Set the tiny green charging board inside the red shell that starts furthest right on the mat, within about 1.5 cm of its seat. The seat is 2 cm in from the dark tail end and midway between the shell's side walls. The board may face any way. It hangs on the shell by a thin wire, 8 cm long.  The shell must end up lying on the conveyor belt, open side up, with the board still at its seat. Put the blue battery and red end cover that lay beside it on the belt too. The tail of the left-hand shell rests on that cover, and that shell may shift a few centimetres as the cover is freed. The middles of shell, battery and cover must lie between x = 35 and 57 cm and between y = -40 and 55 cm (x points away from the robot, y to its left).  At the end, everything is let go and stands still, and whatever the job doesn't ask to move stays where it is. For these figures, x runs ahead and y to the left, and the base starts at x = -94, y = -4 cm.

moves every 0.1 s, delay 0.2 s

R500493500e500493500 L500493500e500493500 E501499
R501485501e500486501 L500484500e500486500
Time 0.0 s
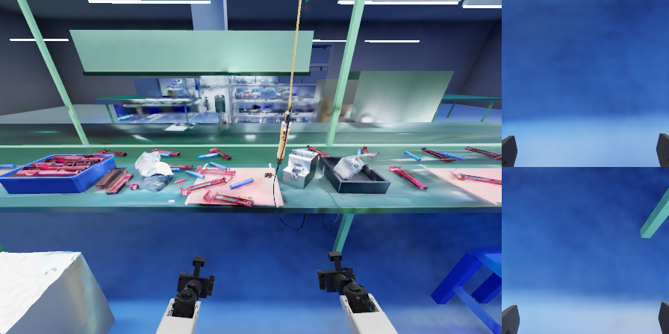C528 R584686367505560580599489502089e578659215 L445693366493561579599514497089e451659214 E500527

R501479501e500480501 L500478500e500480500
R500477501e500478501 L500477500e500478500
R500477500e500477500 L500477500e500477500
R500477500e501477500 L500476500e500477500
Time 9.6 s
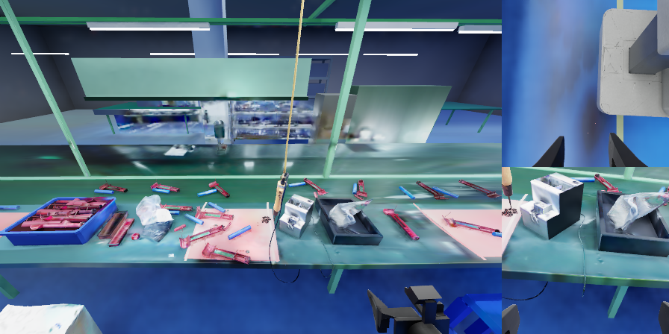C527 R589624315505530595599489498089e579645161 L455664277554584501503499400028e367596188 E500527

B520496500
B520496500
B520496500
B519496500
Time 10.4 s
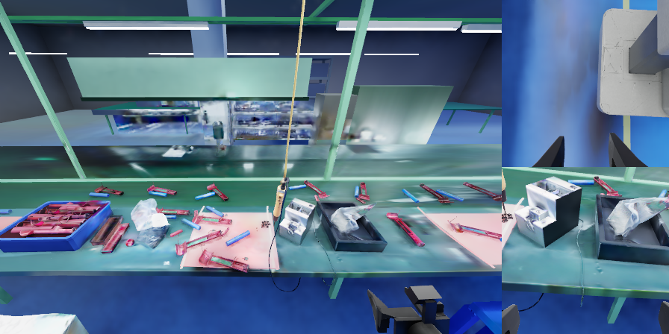C527 R586623317505530595599489498089e576644163 L453663280554584500502499400028e364595191 E500527

B520496500
B520496500
B520496500
B520496500
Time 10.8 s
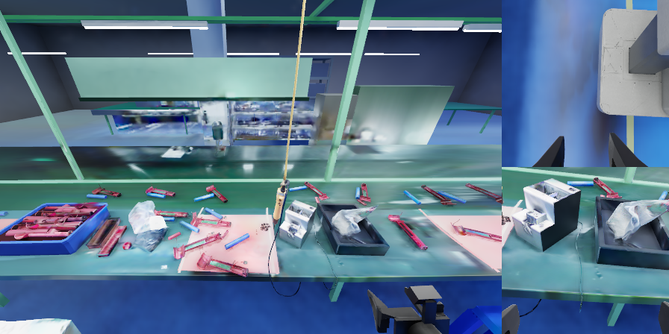C527 R588620318503530595599489500089e581642165 L455661279554584501504499400028e368593188 E500527

B520496500
B520496499
B520496500
B520496500
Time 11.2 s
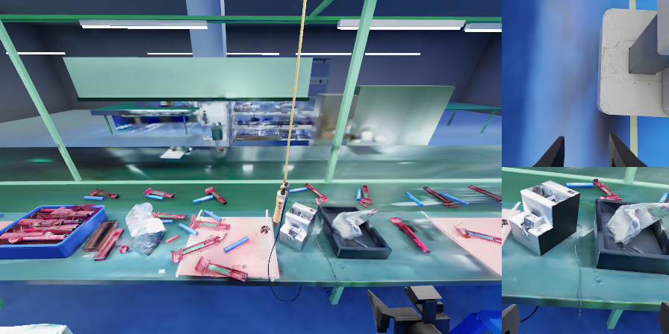C526 R590623317502530595599489501089e585644163 L458663276554584502505499400028e372596185 E500527

B520496500
B520496500
B519496500
B519496500
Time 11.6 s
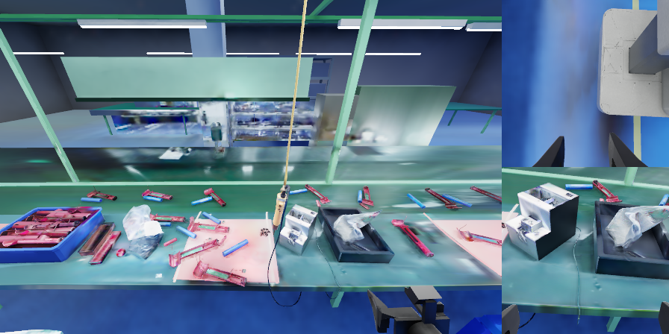C527 R589624315505530595599489499089e580646162 L456664277554584501503499400028e368597188 E500527

B519496500
B520496500
B520496500
B520496500
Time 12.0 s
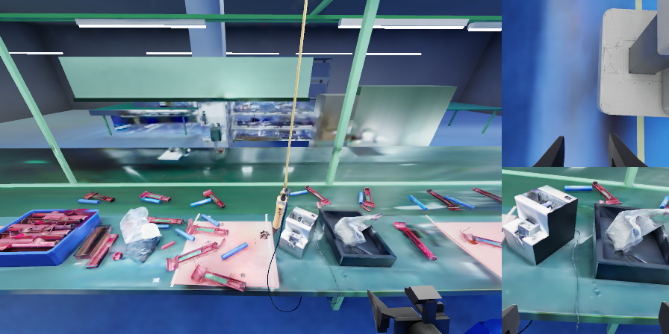C527 R589625316505530595599489499089e580646162 L456665278554584501503499400028e368597189 E500527

B520496500
B520496500
B520496500
B520496500
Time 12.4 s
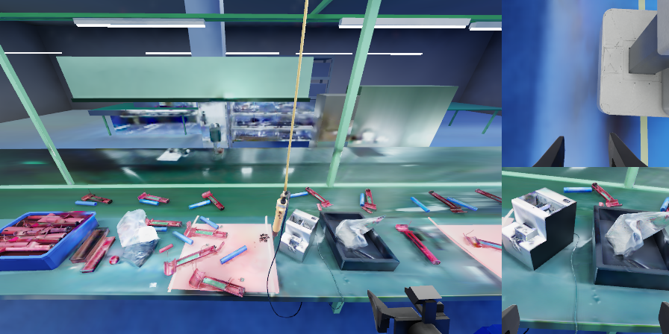C526 R592621313504530595599489499089e584642160 L458661275554584501504499400028e371593184 E500527

B520496500
B520496500
B520496500
B520496500
